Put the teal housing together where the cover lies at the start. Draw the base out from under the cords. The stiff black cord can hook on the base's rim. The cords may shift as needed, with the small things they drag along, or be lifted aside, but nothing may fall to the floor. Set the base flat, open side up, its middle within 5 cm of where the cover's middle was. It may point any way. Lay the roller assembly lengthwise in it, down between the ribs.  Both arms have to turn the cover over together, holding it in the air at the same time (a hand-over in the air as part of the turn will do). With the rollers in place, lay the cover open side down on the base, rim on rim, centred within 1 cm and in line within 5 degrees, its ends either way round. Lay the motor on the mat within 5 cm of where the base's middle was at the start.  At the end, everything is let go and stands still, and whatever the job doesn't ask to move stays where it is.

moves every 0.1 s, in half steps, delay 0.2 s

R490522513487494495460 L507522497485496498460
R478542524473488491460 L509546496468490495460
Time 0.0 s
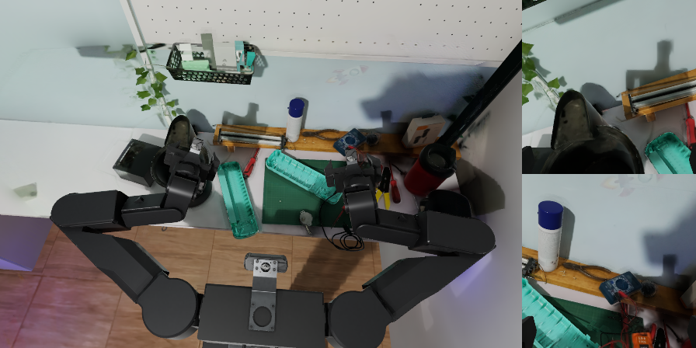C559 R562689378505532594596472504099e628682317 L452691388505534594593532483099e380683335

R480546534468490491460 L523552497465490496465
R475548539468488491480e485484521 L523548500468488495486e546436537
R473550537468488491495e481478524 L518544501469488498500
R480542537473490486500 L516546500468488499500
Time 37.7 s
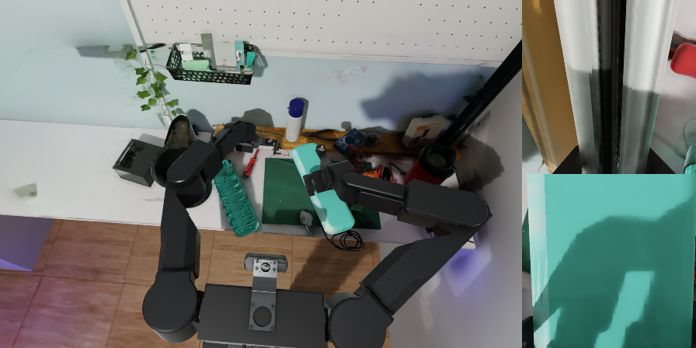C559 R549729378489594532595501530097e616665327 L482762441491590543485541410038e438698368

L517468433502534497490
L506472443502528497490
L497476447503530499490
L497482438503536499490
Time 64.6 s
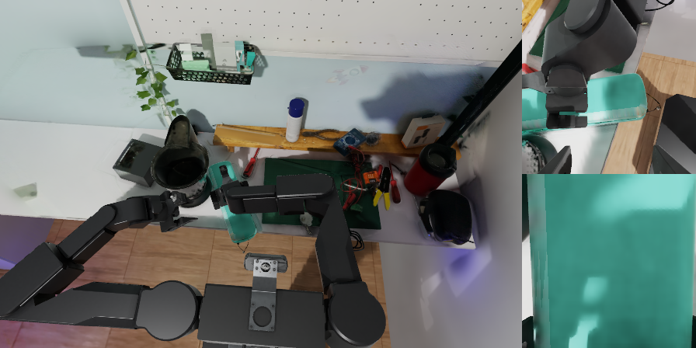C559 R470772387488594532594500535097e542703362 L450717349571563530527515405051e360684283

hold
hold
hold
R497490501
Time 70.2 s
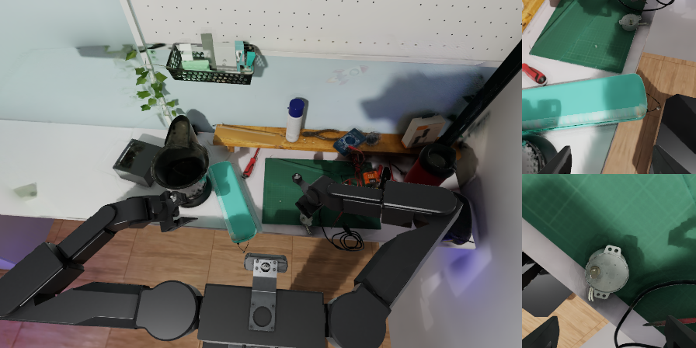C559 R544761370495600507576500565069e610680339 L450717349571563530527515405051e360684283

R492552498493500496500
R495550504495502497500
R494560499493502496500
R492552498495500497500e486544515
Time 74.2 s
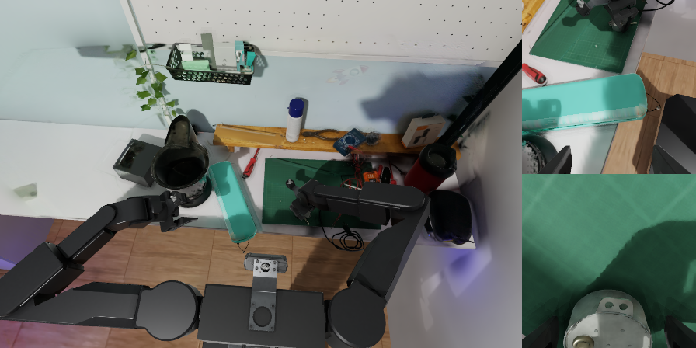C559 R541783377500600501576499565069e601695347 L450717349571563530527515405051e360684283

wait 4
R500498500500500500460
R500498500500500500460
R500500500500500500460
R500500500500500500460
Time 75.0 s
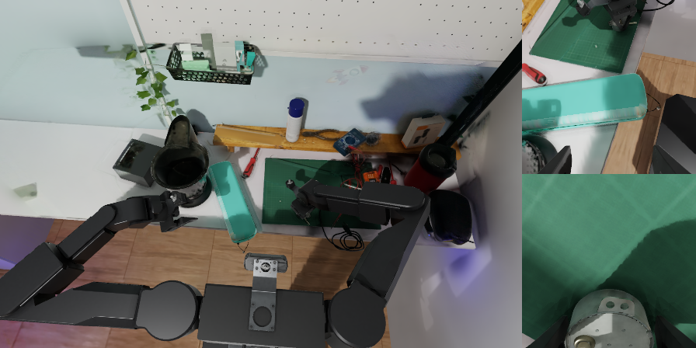C559 R541783377500600500576500565049e601695347 L450717349571563530527515405051e360684283

R500500500500500500460
R500500500500500500460
R500458519
R502418536
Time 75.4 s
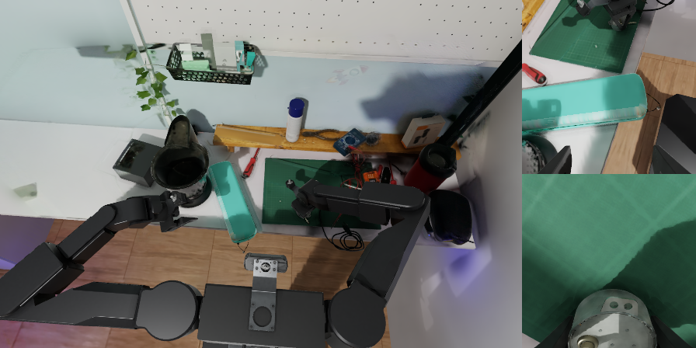C559 R541783377500600500576500565049e601694347 L450717349571563530527515405051e360684283

R503426576507502500490
R507460595509502501490
R511496588
R510498562501506498490
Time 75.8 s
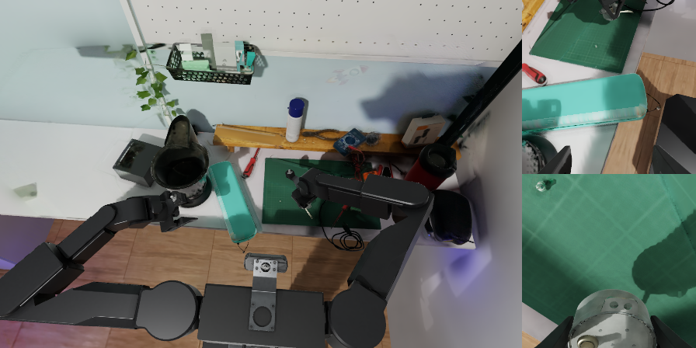C559 R541773386500600500574501567049e599689348 L450717349571563530527515405051e360684283

R511498564501508498490
R507498570
R507498583
R508500561503506499490
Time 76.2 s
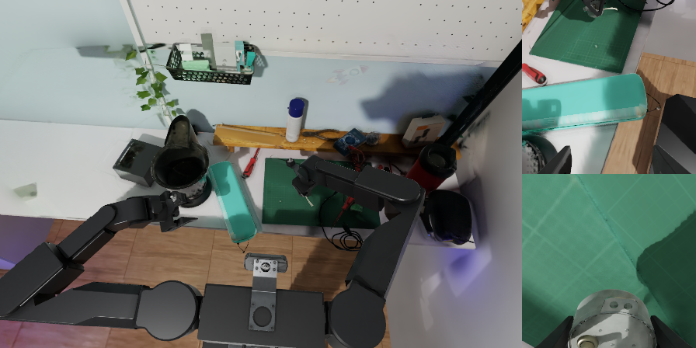C559 R542772398500600499575500567049e594689351 L450717349571563530527515405051e360684283

R511520544503506499490
R508534533
R508538530
R507528527
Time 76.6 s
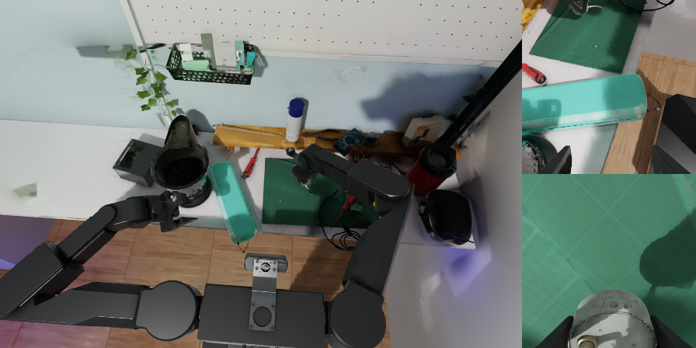C559 R542774407500600500576500566049e589690354 L450717349571563530527515405051e360684283

R509524517e480508509
R509526508e485506505
R508524498
R506520501
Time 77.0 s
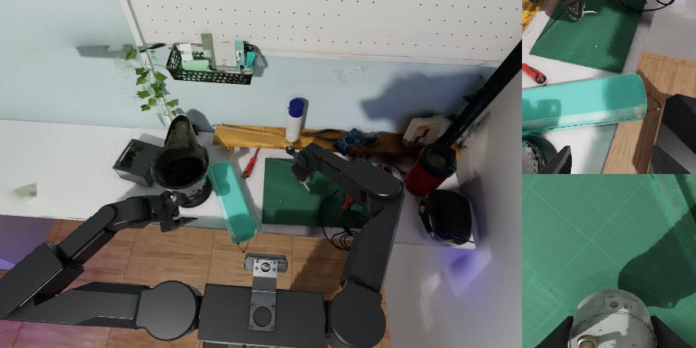C559 R542778411500600501576500565049e585693355 L450717349571563530527515405051e360684283

R505524499
R507528497
R505524499
R505516499
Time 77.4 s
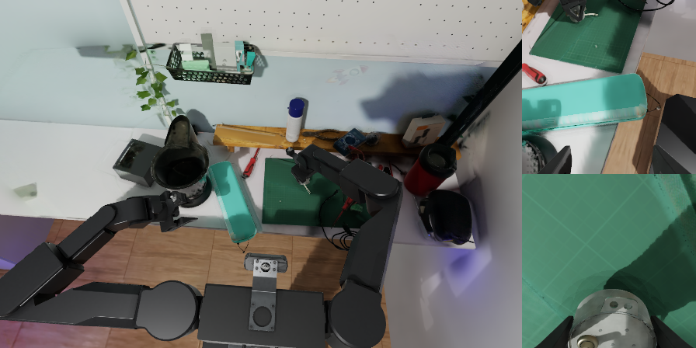C559 R542780411499600501576500565049e584694356 L450717349571563530527515405051e360684283

R505512499
R505510499
R505510499
R505510499
R505510499
R504508498
R503504499
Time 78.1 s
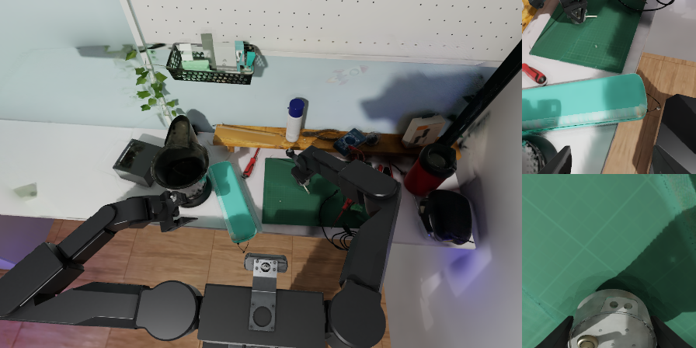C559 R543782411500600500576500565049e584695356 L450717349571563530527515405051e360684283

hold
hold
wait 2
R498500499498500499524
R500500500498500499524
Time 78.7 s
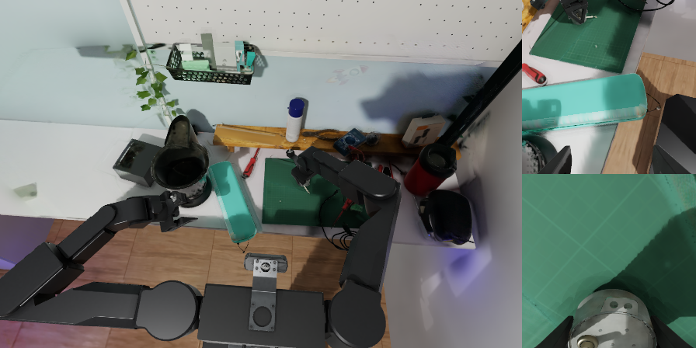C559 R543782411500600500576500564049e584695356 L450717349571563530527515405051e360684283

R499500502500500500522
R502500501500500500506
hold
hold
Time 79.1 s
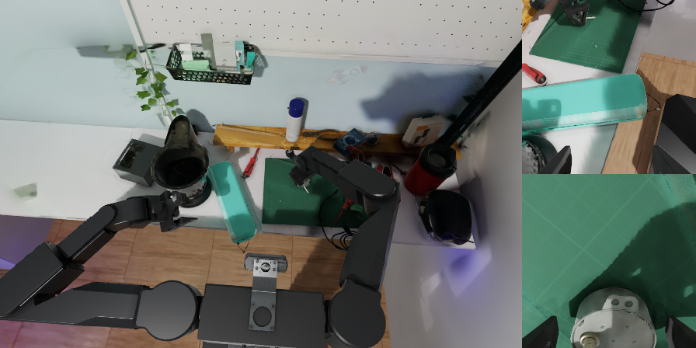C559 R542782411500600500576500565070e583695356 L450717349571563530527515405051e360684283

hold
R501458498
R501414498
R498378499
R507360504507500504500
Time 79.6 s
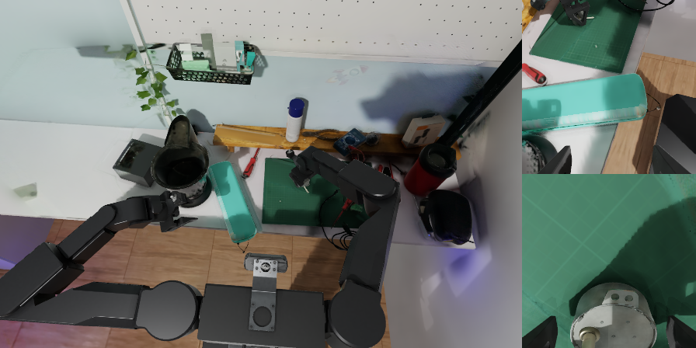C559 R542779409502600497576500565071e585692355 L450717349571563530527515405051e360684283

R509370496505500503500
R509378489
R502420492
R498458499e506466490
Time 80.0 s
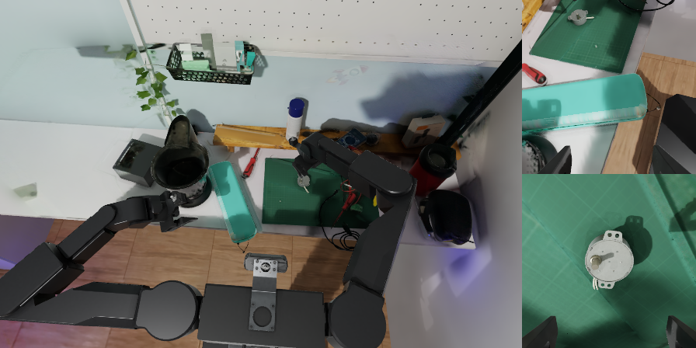C559 R544756409502600498576500565071e589681353 L450717349571563530527515405051e360684283

R500488496e500482496
R504490498
R497484501
R497484501
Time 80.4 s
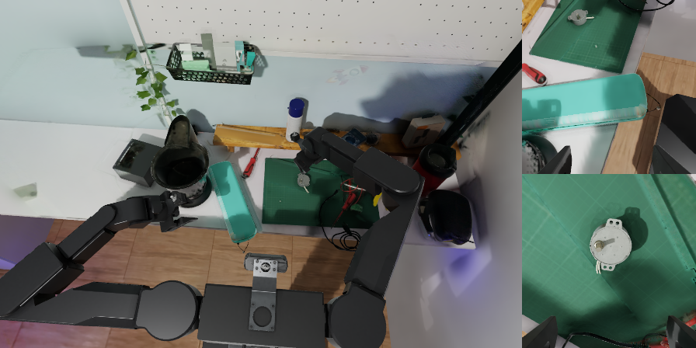C559 R545753408501600499577500564071e590677351 L450717349571563530527515405051e360684283

R498488499
R500494500
hold
hold
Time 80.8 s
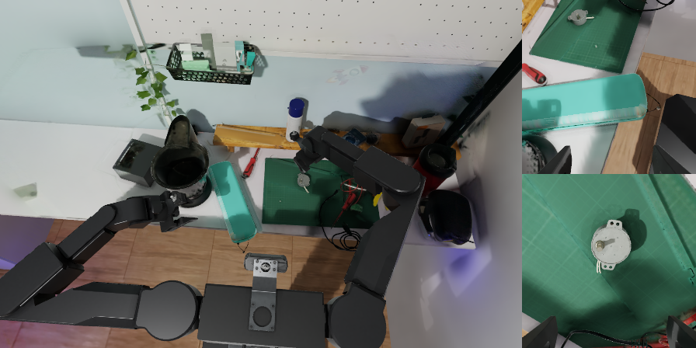C559 R544751409501600500576499565071e590676351 L450717349571563530527515405051e360684283

hold
hold
hold
hold
